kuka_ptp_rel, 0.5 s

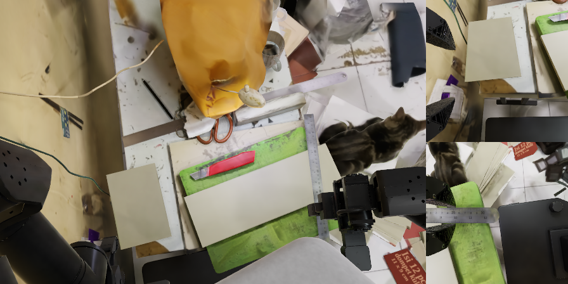R joints 8 -56 25 -122 57 -41 79, 210 -247 40, 0 0 -100, 14 99 0, 26. L joints 74 165 2 -145 82 15 68, 205 243 81, 43 -3 -90, -90 6 -43, 74. Camera 184 28 1029, 24 -5 -97, -20 -98 0

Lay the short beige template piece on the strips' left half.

R: PTP_REL {A1 -1.13, A2 -4.34, A3 -1.03, A4 -6.78, A5 -6.87, A6 -1.98, A7 4.26}
R: GRIP(0.0)
L: GRIP(74.2)
